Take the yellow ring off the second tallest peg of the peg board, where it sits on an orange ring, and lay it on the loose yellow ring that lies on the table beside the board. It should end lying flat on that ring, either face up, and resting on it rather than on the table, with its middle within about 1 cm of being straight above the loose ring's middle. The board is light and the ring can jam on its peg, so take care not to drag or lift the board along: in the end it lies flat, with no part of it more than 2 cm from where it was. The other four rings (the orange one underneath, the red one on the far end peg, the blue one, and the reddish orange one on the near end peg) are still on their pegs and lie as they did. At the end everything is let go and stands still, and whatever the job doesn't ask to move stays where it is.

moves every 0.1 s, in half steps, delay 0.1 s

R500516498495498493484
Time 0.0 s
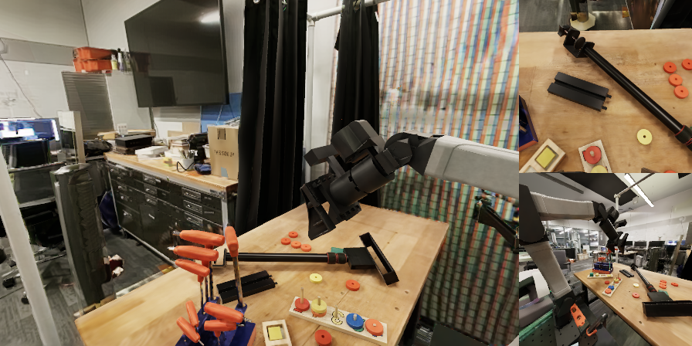C515 R531569378448567553571499570072

R502530496489496487484
R505558492478494476491
R505586488467492465508
R510606483460490456500
R514612475458488454500
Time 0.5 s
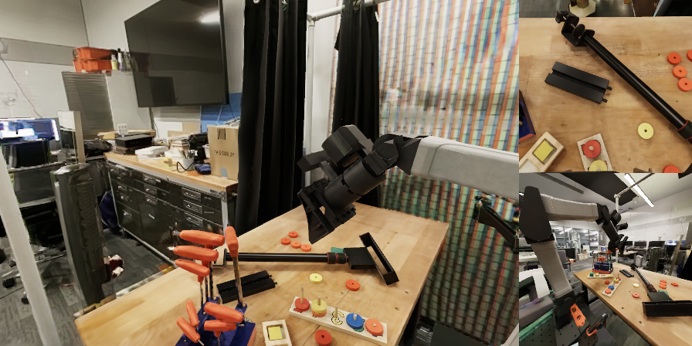C515 R531575379453574548570498571056

R517606471458486454500
R517594471461486458500
R514570475469488469500
R514560477472490473500
R512548479476490476500
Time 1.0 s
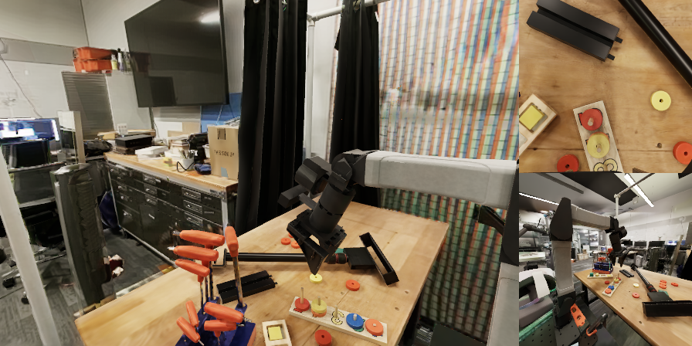C515 R532592377471592528566498575056

R508546483478492478500
R508546483480492480500
R510540483481492482500
R509530485485494485500
R507526487485494487500
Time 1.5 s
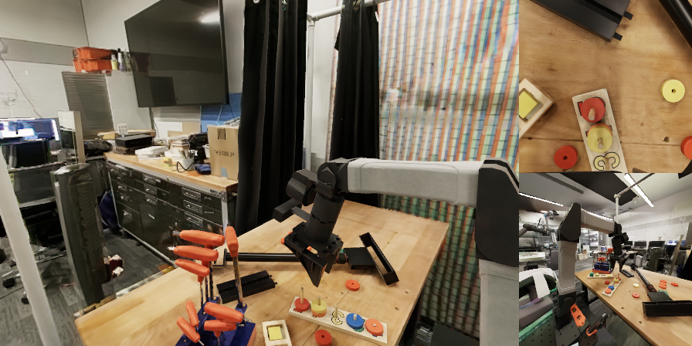C515 R533598376480596519563498577056

R505526486487494487500
R505530486485494487500
R505532486485494487500
R505528488487496487500
R505520488489496491500
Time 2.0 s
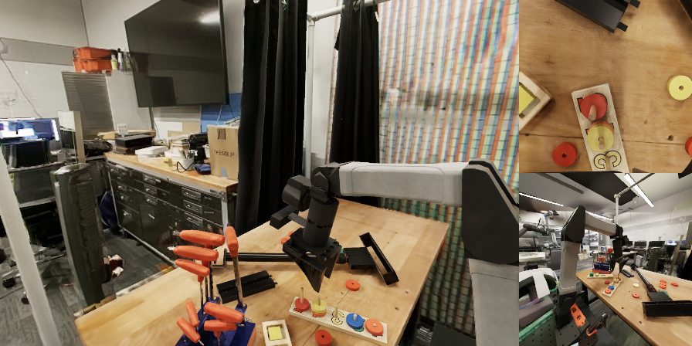C515 R533601375484598514562499578056

R505514488491496493500
R505512490493496493500
R503512490493496493500
R503512490493496493500
R503512492494498495500
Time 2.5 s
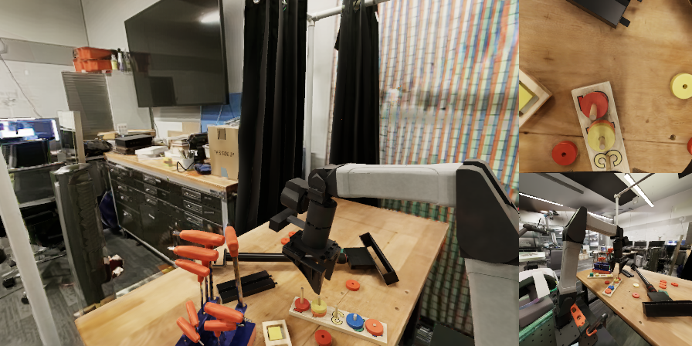C515 R534602375486598512561499579056

R503508494494498497500
R502504496
R502504498
hold
hold
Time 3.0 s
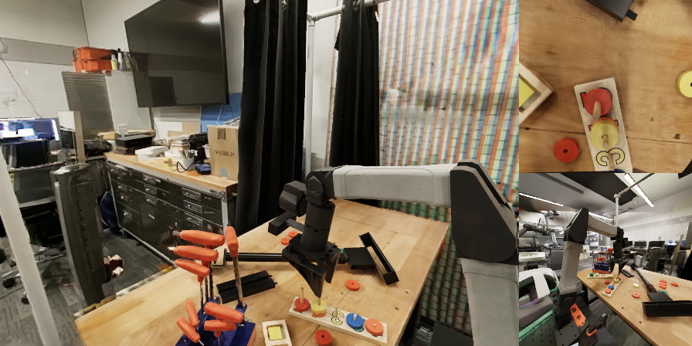C515 R534603374487599509560500580056

hold
R492516503
R484532505
R479546506
R479552506
R482548504
R483534507
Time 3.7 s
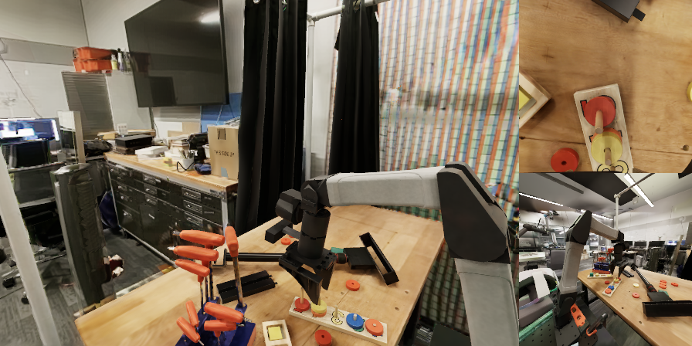C515 R532609374488599508559501580056

R485526507504504502500
R488526505504504502500
R490528503
R492528501
R494524503
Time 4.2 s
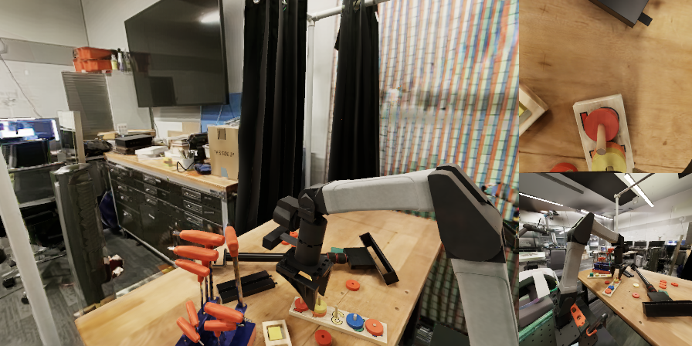C515 R531613375488599508559501581056

R494522503
R494522503
R496520502502504500482
R498518500502504500482
R498514500502504500492
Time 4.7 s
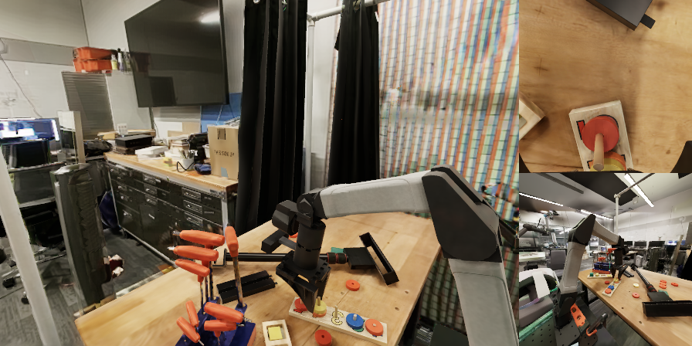C515 R530616375487599509559501581040

R498512500
R498508500
R498508500
R500506498
hold
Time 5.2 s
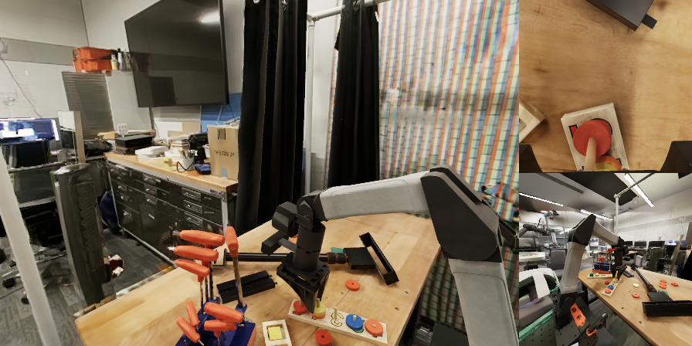C515 R529617375487599509560501580036

hold
hold
hold
R504496496
R509494493
R513492489
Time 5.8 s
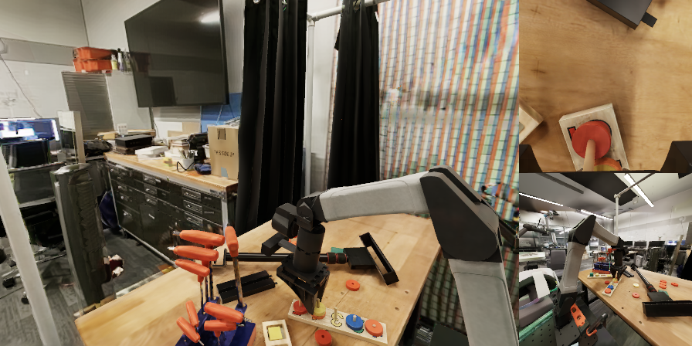C515 R529618375487599509561500580036

R515490489
R513490489
R513490491
R511492491
R511490491
R511490491
R511490491
R511490493
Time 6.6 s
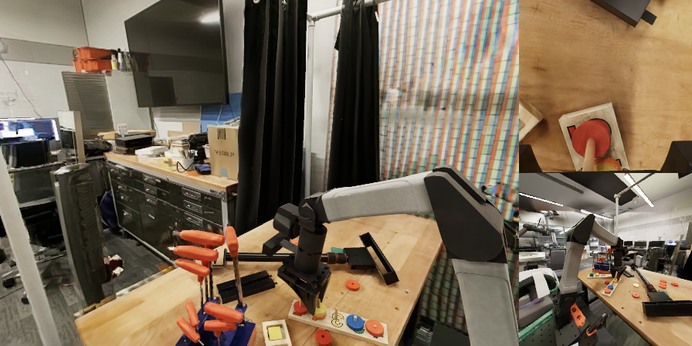C515 R530618375487599510561500580036

R508492495
R502492500
R500492504
R498494504
R497496506
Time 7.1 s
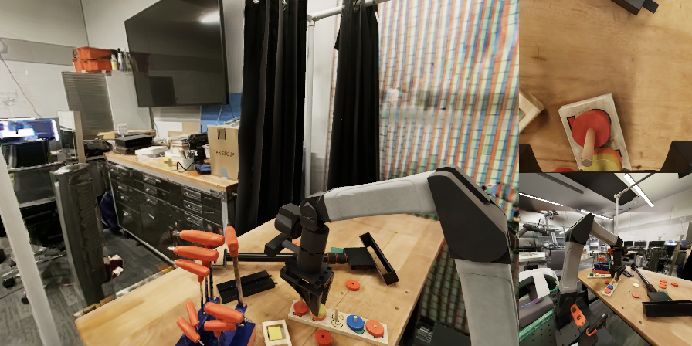C515 R532617373488599509561500580036

R496498504
R496498504
R496498504
R496498504
R496498504
R496498504
R496498504
R496498504
R498498504
R498498504
R498498504
R498498504
hold
R498500502500500500484
R498500500500500500484
R500500500500500500488
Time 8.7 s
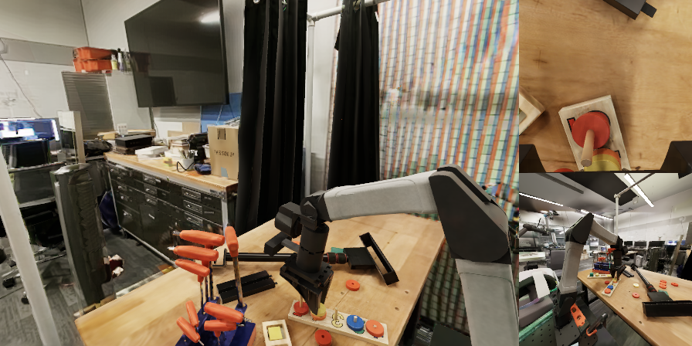C515 R531616374487599509561500580033

R500502500500500500489
R500502500500500500489
R500502500500500500489
R502496498
R502490498
R502476498
R504462496
R505450494
R507446493
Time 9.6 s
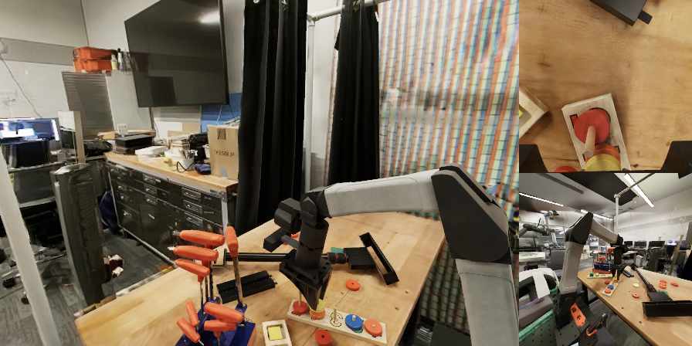C515 R530613374486598510561500580032

R509452491
R511460491494500495490
R513476487493500493490
R515488485493500491490
R515500485493500491490
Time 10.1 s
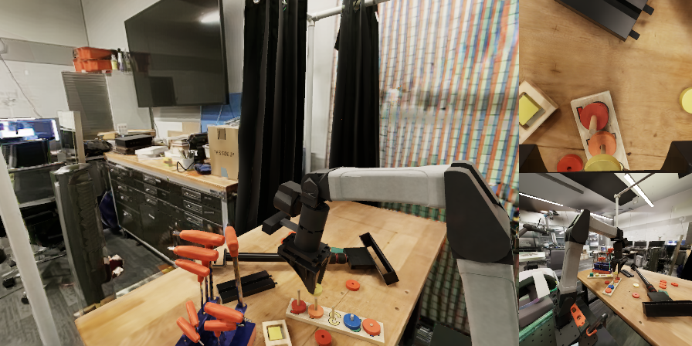C515 R529604375484598512561500580032

R513506487493500491490
R511506491495500493490
R509506491495500493490
R509506493494500495490
R507506495494500495490
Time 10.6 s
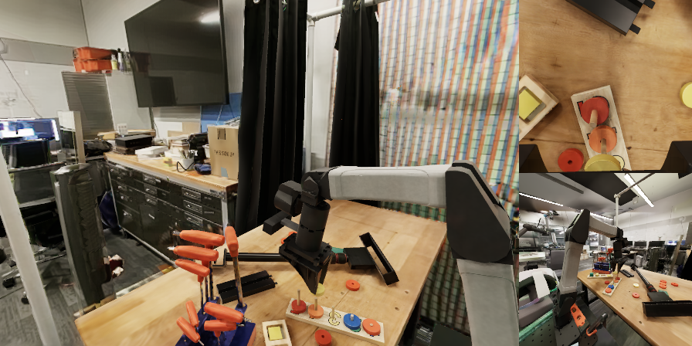C515 R530604374486598511561500580032

R504506496
R500506498
R500506500
R500508500
R500506500
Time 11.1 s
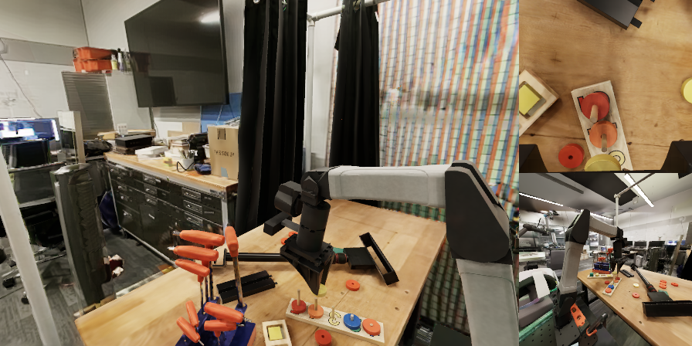C515 R531604374487599510561500580032

hold
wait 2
R504502520
R506500541
R512500567
R519500584
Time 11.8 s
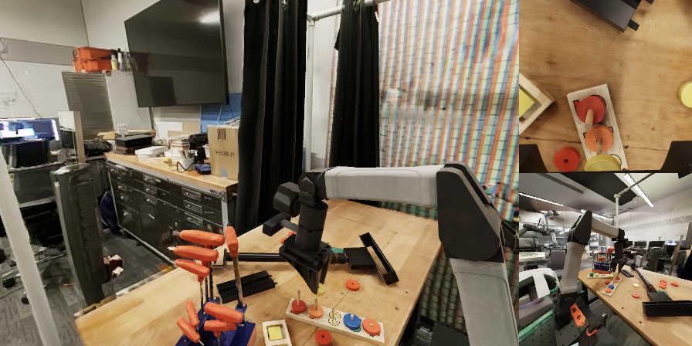C515 R531604377488599509560500580032

R520500572
R518504568
R516506568
R513506561
R516516564
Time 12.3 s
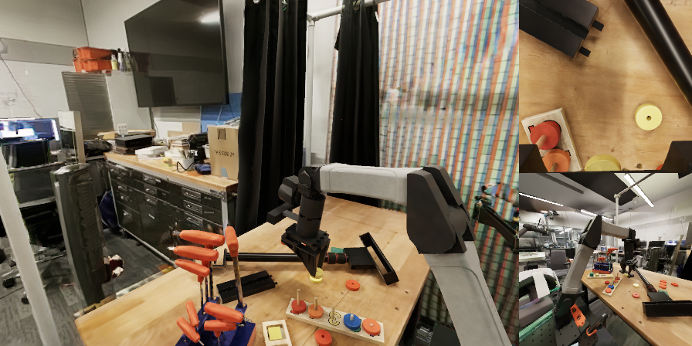C515 R534606393488599510561499579032

R519522556
R516526552
R511520537
R508520525
R505520516
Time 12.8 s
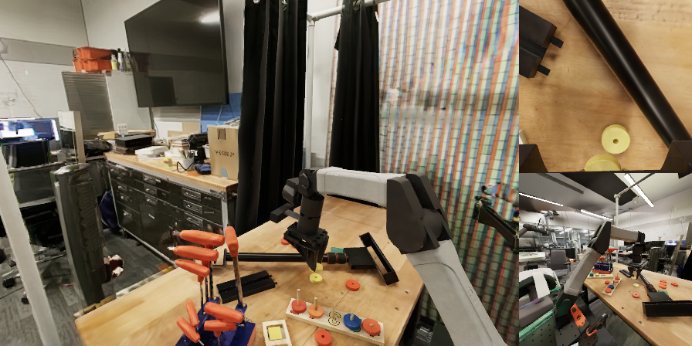C515 R537610404489599509561500579032

R503522516
R502524518
R502526518
R503526516
R503528510
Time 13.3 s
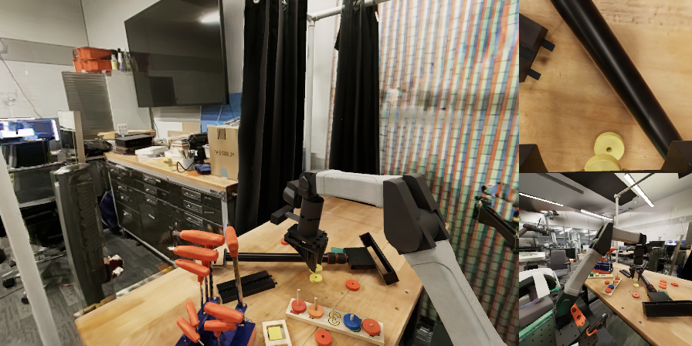C515 R537613407488599509560500580032

R503528508
R504530504
R504524504
R504518504
R503512506
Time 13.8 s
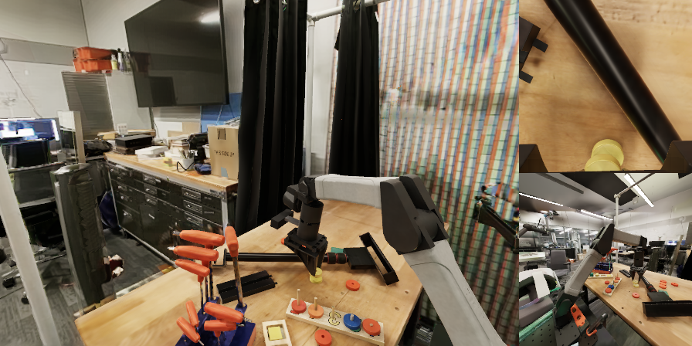C515 R537616407488599509560500580032

R503510506
R504510504
R504510502
R502508502
R502506500
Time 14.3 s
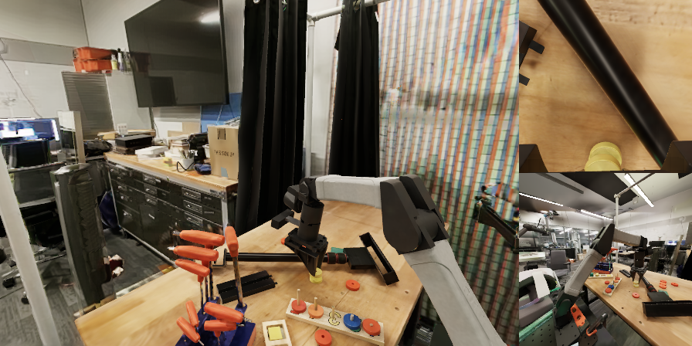C515 R537617408488599509560500580032

hold
hold
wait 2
R498506502
R496512504
R496514504
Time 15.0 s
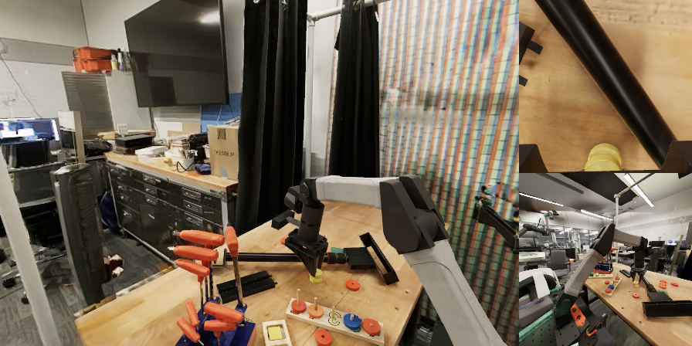C515 R537618408487599509560501580032

R496512504
R498508502
R498504502
R498500500502500500515
R498500500502500500515
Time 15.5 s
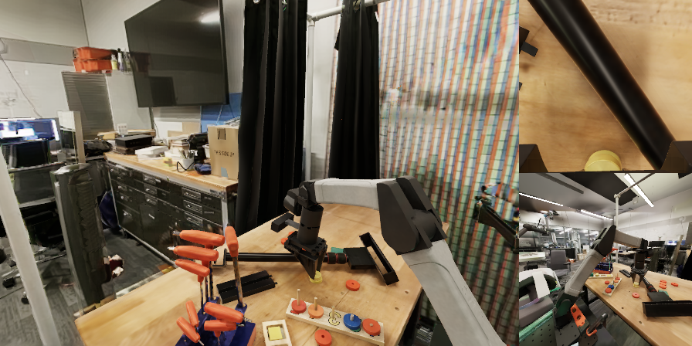C515 R537620408487599508560501580033

R498498500502500500512
R498492500
R500480500
R500470500
R507450495
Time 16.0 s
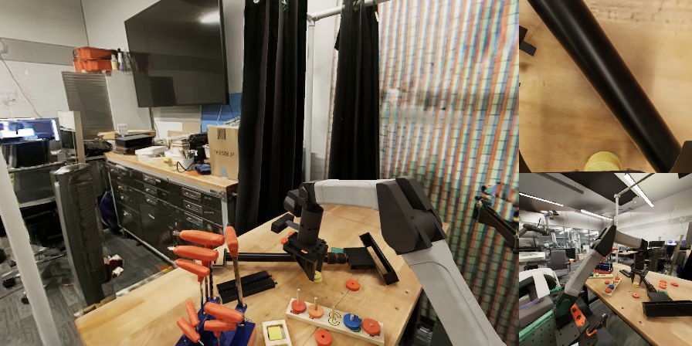C515 R537620408487599508560501580045

R511430491
R517420485502500500529
R526414480502500500529
R528418478504500502517
R528420478
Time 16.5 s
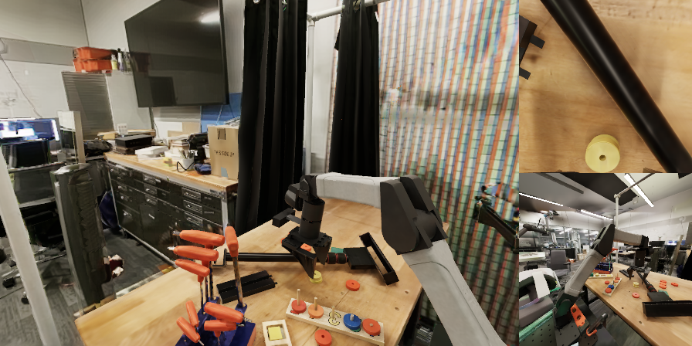C515 R539614407489599506560502580075

R522428482506500503500
R515440485506500503500
R509452491506500503500
R505458494506500505500
R502458496508500505500
